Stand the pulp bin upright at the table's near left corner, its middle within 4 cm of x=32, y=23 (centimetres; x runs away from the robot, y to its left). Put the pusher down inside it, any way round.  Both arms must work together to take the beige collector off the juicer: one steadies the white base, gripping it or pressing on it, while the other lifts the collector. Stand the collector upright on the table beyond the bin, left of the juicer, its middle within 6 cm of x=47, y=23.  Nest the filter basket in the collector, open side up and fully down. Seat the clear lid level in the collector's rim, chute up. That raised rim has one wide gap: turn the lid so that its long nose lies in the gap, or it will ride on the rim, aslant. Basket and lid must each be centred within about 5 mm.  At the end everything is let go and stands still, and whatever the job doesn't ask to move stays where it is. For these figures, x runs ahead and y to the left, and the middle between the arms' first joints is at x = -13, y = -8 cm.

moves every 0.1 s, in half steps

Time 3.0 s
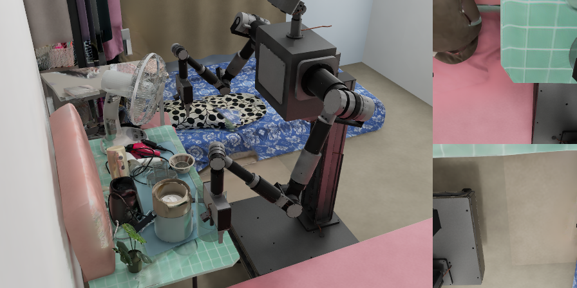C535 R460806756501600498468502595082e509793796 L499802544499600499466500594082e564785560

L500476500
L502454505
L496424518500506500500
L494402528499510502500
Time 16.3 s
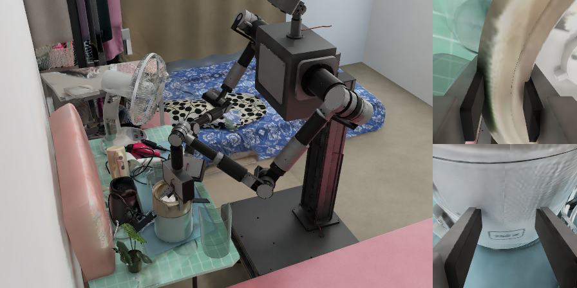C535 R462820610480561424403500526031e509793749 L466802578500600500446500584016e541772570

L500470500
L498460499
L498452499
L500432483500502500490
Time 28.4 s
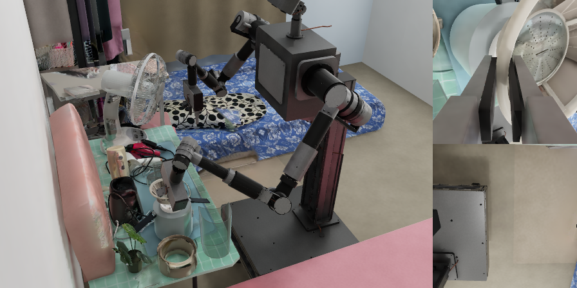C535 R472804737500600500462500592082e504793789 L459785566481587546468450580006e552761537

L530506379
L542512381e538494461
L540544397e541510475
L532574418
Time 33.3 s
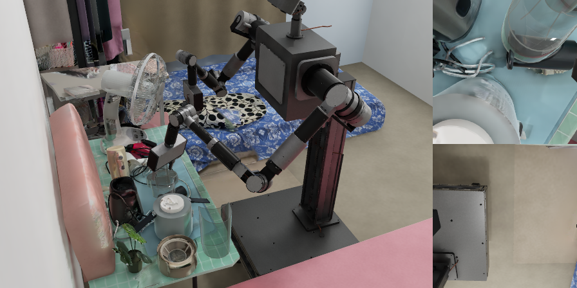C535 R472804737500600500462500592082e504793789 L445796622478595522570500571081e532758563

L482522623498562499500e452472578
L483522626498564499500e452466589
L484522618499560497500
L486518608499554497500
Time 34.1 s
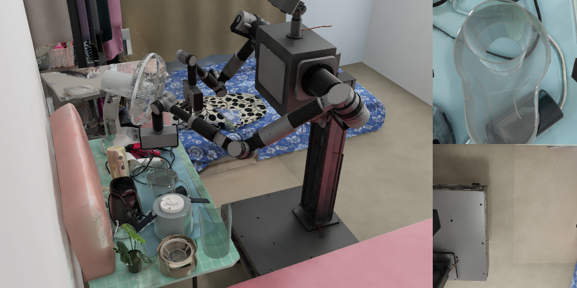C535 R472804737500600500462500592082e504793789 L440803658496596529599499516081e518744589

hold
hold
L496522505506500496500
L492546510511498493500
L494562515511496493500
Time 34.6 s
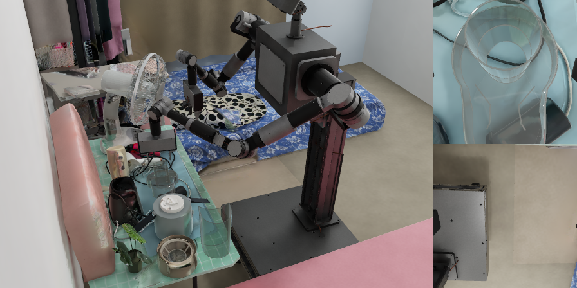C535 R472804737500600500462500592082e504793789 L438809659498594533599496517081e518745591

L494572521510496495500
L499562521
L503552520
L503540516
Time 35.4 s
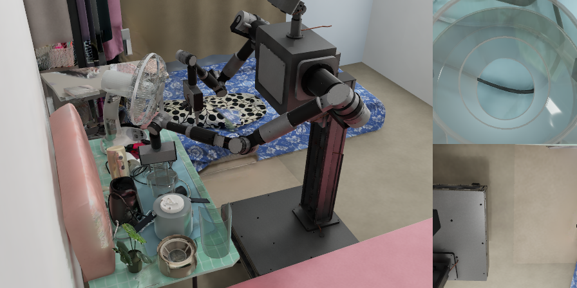C535 R472804737500600500462500592082e504793789 L438825664499593537598494518074e519747598

L500500500500500500468
L500500500500500500483
L500500500500500500483
L500500500500500500483
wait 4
L500480500
L500458500
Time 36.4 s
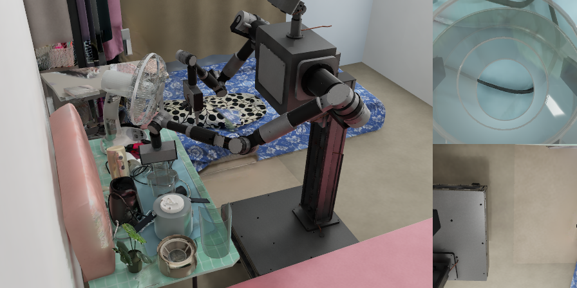C535 R472804737500600500462500592082e504793789 L439824664500593537598493518068e519747598

L499448497504498501490
L498440495507494505490
L498418489512488507490
Re491494514 L497396486520484509490e516524423
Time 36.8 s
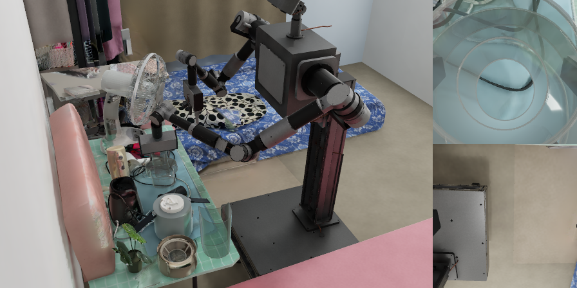C535 R472804737500600500462500592082e504793789 L438806664493590544597496524068e521750588

Re488494515 L496386477523482513490e520522418
L497386469523482513490
L501406439520484509490
L505424412514488507490
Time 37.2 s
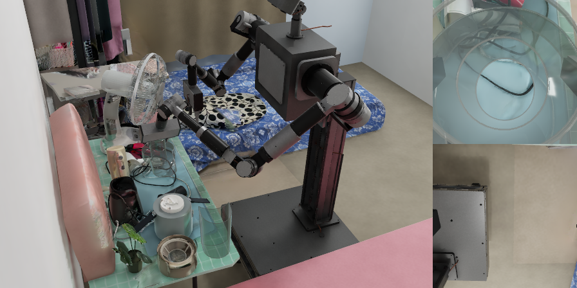C535 R472804737500600500462500592082e502792791 L438783654480580556594499535068e526754572

L507462389507492505490
L506490379
Re491494514 L508498375
Re491494514 L508502373
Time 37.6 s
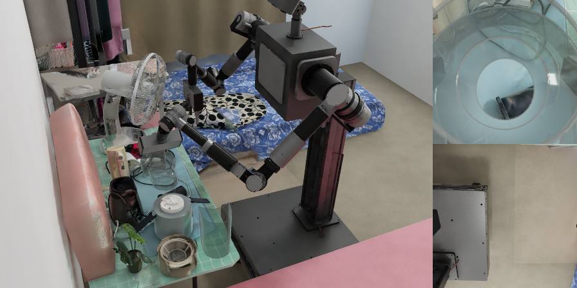C535 R472804737500600500462500592082e501791791 L440780629478579557593499537068e533756556

R504494478 L512502374
R513490454 L514500375
R509486418497490503500 L520500375
R501482392496484505500 L524500377
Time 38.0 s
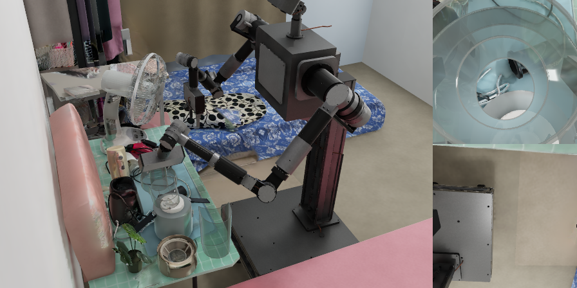C535 R473802725499600499458500591082e498791781 L444780603478579557593499537068e541755542

R486482382493478508500 L530502377
R473486375491470512500 L537500377
R470488380491468512500 L542502379e548506456
R470488380491468512500 L545500384e546506462
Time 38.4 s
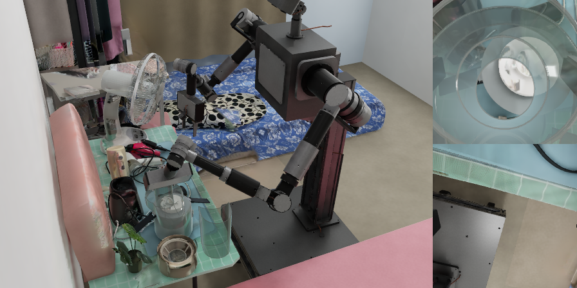C535 R467799698492599492439501579082e490787765 L453779577478579557593500537068e551755531

R471494376491472514500 L545500384
R473502377489476513500 L545500384
R480512380486482514500 L539530399
R485520379485488518500 L534560414
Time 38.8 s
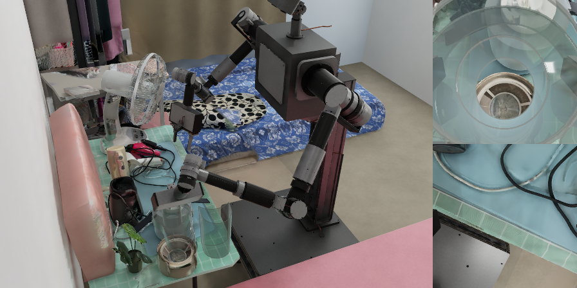C535 R461800671482596480427500569082e488783754 L462783555477579557593500537068e561755523

R490532381483496517500 L521590454
R494538383480500518500 L506612489
R500544396481504517500 L504598501e509542529
R505546406482506515500 L506580502e505534527
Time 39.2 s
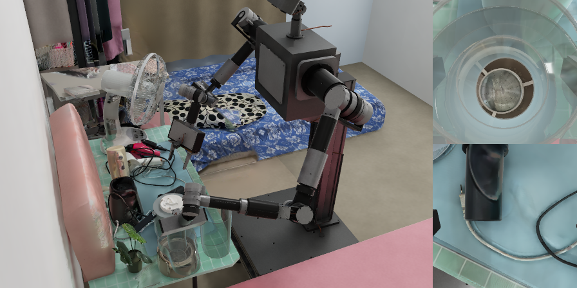C535 R458807646467588467428499569082e493785748 L464804550478579557593499537068e566762526

R505536434485506512500 L500554504
R506526455491504507500 L501536503
R504516478 L500516500
R504506495 L502504501
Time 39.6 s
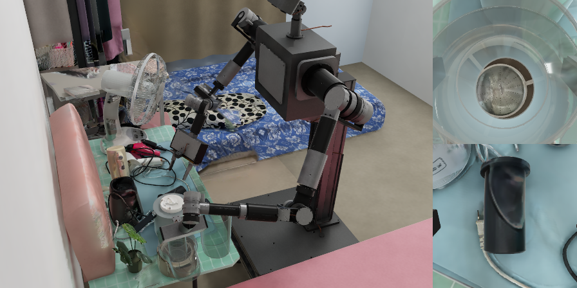C535 R458811638461584463429499571082e497786746 L464811551478579557593499538068e566764528

hold
hold
hold
hold
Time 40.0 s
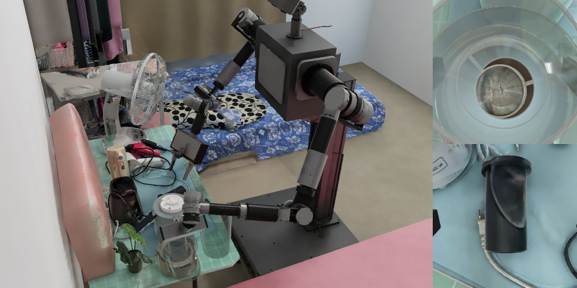C535 R459811638462584463430499571082e497786746 L464811551478579557593499537068e566764528

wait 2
L496504499
L492510497
L494512498
L498512499
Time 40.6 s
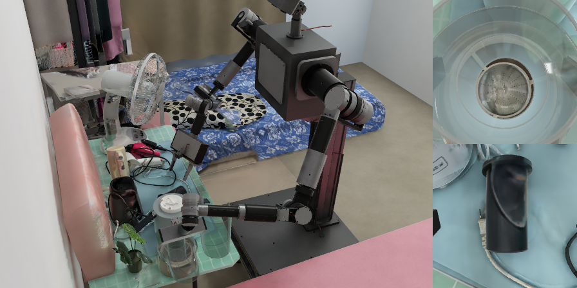C535 R459811638462585463430500571082e497786746 L463812550477579557593499538068e566764528

L499512502
L499512502
L500512500
L500512500
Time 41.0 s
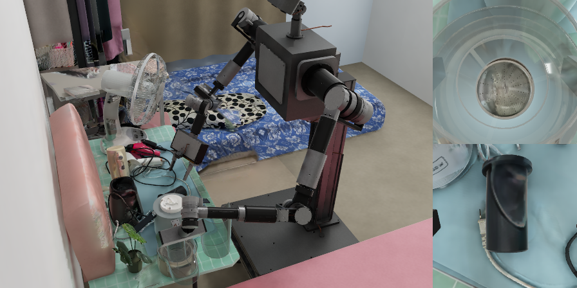C535 R459811638462585463430500571082e497786746 L463815550477579557593499538068e566765529

L502508501
hold
hold
hold
R503520503503500497500 L500500500500500500515
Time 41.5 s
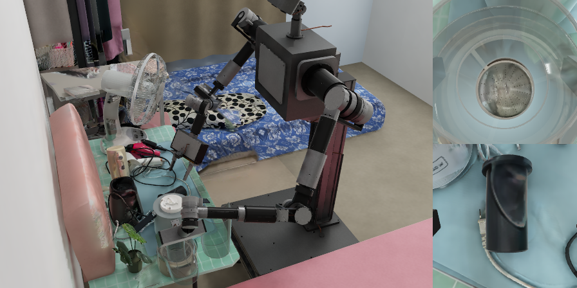C535 R459812638462585463430500571082e497787746 L463815550477579557593500538072e566765529

R504538506507500492500 L500500500500500500514
R506560507510502489500 L500500500500500500505
R506578507511504487500
R497574497507502492500 L501478498
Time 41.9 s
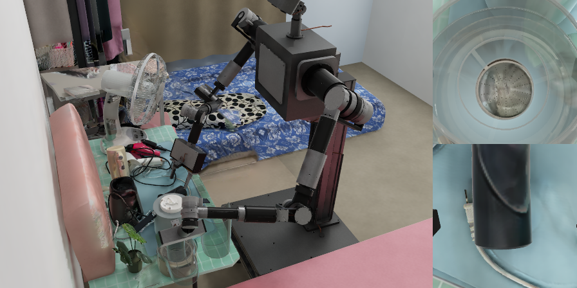C535 R459826639468590470431500573082e498787745 L463815551477579557593500537082e566764528

R488564487 L501458496
R488554487 L503432492
R488546487 L502410490
R492532488 L500408487
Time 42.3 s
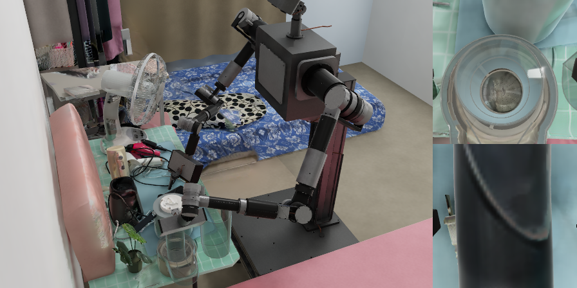C535 R456837636469590470431500572082e500787744 L464800550478579557593499537082e565761526

R494524493 L500412489
R497512497 L499436491
L500456494
R501500498501500498460 L501478498e492498504
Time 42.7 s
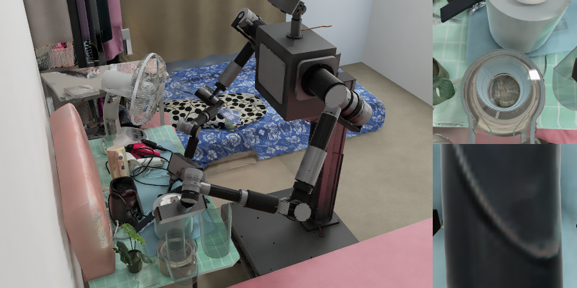C535 R456839636469590470431500572070e500787744 L464787548477579557593500537082e563756523

R500500500501500498460e490494498 L499496497e493504506
R498498499500500500483
R500500500500500500488
R500500500500500500488
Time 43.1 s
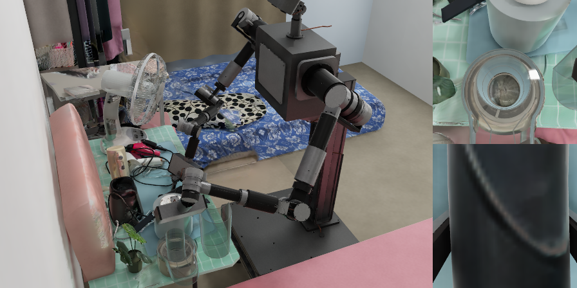C535 R457839635470590470431501572053e499787743 L464786548477579557593500537082e563757523

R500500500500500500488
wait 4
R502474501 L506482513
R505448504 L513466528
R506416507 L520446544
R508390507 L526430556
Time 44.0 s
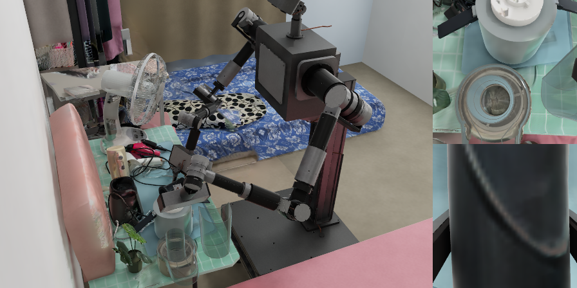C535 R458827638470591471431500572052e497785742 L467777556477579557593500537082e563757524

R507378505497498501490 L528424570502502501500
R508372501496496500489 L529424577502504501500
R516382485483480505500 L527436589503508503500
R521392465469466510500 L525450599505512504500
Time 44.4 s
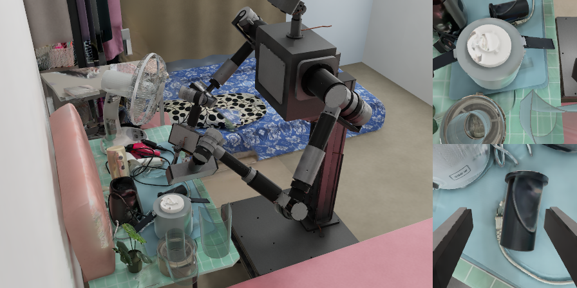C535 R461799635471586459423505564042e491781740 L473763573479577560594499534082e561757525

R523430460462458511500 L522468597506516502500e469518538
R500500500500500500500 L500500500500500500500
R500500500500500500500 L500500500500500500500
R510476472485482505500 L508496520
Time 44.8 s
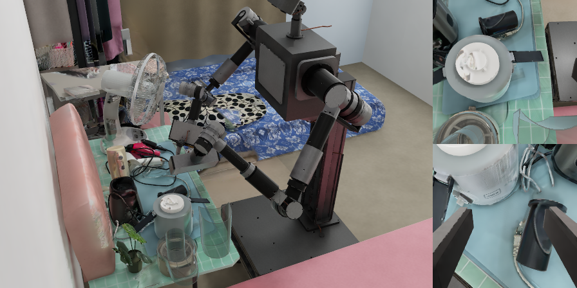C535 R463793630475580446415509552042e490782744 L475760580481576562596499530082e558759529

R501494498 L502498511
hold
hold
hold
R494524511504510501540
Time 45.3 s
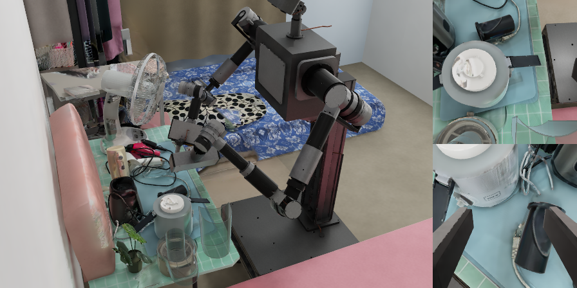C535 R463793631473580446416508553054e491783745 L475760582482576562596499529082e557759529

R490546522506522500540
R488568532511532500516
R485582539515538501500
R491566531512528502500
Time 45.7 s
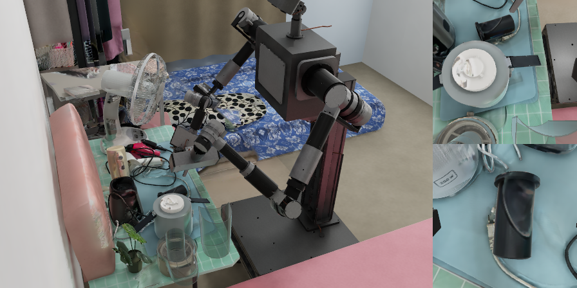C535 R459808638461583461431502573082e496786746 L475760582482576562596499529082e557759529

R495546519508518501500
R498524510504510500500
R502506501
hold
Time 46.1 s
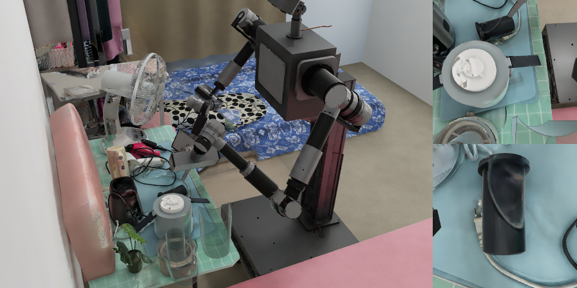C535 R458813640459585466436500577082e498787746 L475760582482576562596499529082e557759529

hold
hold
R506524502504500495500
R511550506508500490500
R506574502509502488500
